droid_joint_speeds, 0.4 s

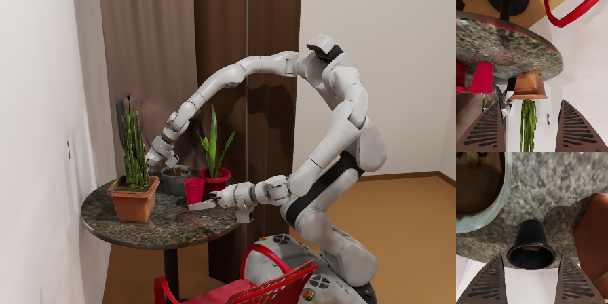R joints 43 -5 -153 -43 -1 9 33, 778 -236 92, 53 -24 -81, 40 91 0, 111. L joints -32 68 132 -77 98 32 35, 616 220 171, 55 -75 -36, 80 59 0, 112. Camera 1030 1619 895, -33 -88 -34, -94 35 0

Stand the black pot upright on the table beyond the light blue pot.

[0.16, -0.05, 0.00, -0.19, 0.01, -0.02, 0.03, 0.07, 0.00, 0.00, 0.00, 0.00, 0.00, 0.00, 0.00, 0.06]
